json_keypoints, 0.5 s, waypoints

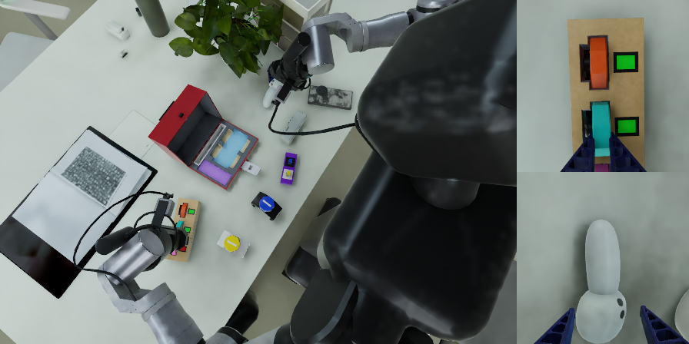R 409 -301 79, 34 5 -94, 93 17 34, 55. L 395 281 66, 14 -31 -94, -91 -42 1, 14. Camera 154 190 918, 15 -22 -96, -83 -56 0
{"right": {"points": [368.9, -308.0, 191.9, 374.7, -307.7, 66.4, 443.7, -295.3, 91.7]}, "left": {"points": [378.2, 318.5, 178.9, 379.5, 273.7, 66.3, 410.1, 287.9, 66.1]}}

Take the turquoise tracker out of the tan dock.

{"right": {"points": [371.6, -306.5, 184.3, 377.6, -306.1, 58.8, 446.4, -293.6, 84.2]}, "left": {"points": [350.4, 328.6, 238.5, 340.1, 314.1, 119.4, 355.7, 326.6, 118.2]}}
